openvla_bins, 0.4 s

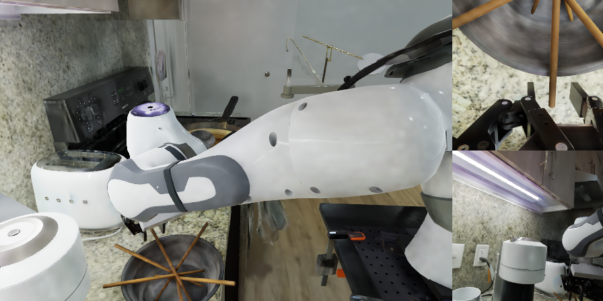R -181 202 688, -14 81 58, -82 24 -53, 44. Camera 491, 0 -91 -41

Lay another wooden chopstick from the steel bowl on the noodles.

128 129 128 129 128 128 11
